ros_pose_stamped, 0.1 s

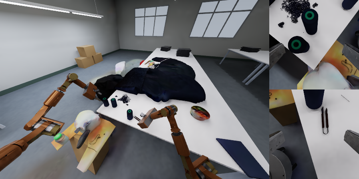R 669 -55 118, 32 38 -87, 77 -64 1, 84. L 871 351 201, 14 -49 -86, -97 -26 0, 84. Base. Head 0 39. Camera 329 2 726, 78 0 -62, 0 -100 -1
right_pose: {position: {x: 0.6687, y: -0.0553, z: 0.1182}, orientation: {x: -0.873, y: -0.413, z: -0.235, w: 0.108}}
right_gripper: {position: 0.0838}
left_pose: {position: {x: 0.8707, y: 0.3510, z: 0.2006}, orientation: {x: 0.766, y: -0.587, z: 0.211, w: 0.159}}
left_gripper: {position: 0.0840}
base: {forward: 0.0000, left: 0.0000, turn_left: 0.000}
head: {pan: 0.000, tilt: 0.674}

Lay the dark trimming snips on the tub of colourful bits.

right_pose: {position: {x: 0.6688, y: -0.0554, z: 0.1183}, orientation: {x: -0.873, y: -0.413, z: -0.236, w: 0.109}}
left_pose: {position: {x: 0.8707, y: 0.3510, z: 0.2007}, orientation: {x: 0.765, y: -0.587, z: 0.211, w: 0.159}}
base: {forward: 0.0096, left: -0.0042, turn_left: 0.007}
